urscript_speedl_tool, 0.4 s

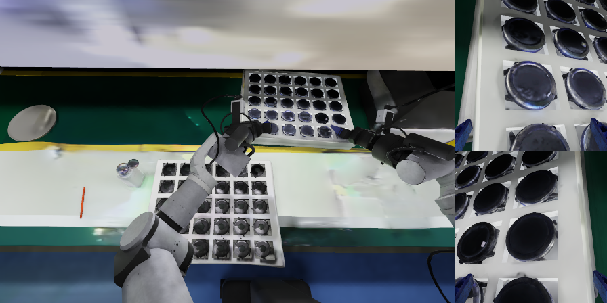R 442 629 410, -26 52 81, 92 38 5, 103. L 102 628 435, 37 52 77, 91 -38 -18, 103. Camera 740, 1 90 44, 100 -1 0

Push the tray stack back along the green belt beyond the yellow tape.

speedl(in_tool([0.064, 0.013, 0.102, -0.01, -0.02, 0.00]), a=5) # right
rq_move(0) # right
speedl(in_tool([0.067, -0.025, 0.102, 0.01, -0.02, 0.01]), a=5) # left
rq_move(0) # left
